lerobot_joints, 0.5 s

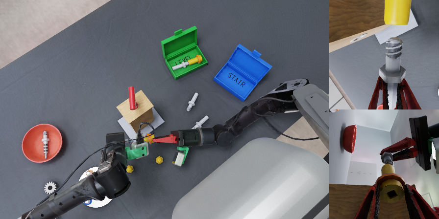R joints -16 145 -67 -6 34 -154, 342 1 122, 54 82 19, -27 -4 96, 25. L joints -24 146 -46 48 85 23, 406 103 143, 46 -21 -86, -70 51 -50, 14. Camera 222 61 919, 21 -17 -96, -63 -77 0
{"right_j1.pos": -16.4, "right_j2.pos": 144.5, "right_j3.pos": -66.6, "right_j4.pos": -6.0, "right_j5.pos": 34.4, "right_j6.pos": -154.1, "right_grip.pos": 25, "left_j1.pos": -24.0, "left_j2.pos": 146.1, "left_j3.pos": -45.6, "left_j4.pos": 48.3, "left_j5.pos": 85.4, "left_j6.pos": 23.5, "left_grip.pos": 14}

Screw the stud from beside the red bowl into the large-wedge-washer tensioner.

{"right_j1.pos": -16.5, "right_j2.pos": 146.1, "right_j3.pos": -70.2, "right_j4.pos": -13.1, "right_j5.pos": 36.1, "right_j6.pos": -146.8, "right_grip.pos": 6, "left_j1.pos": -24.0, "left_j2.pos": 146.1, "left_j3.pos": -45.6, "left_j4.pos": 48.3, "left_j5.pos": 85.4, "left_j6.pos": 23.5, "left_grip.pos": 0}
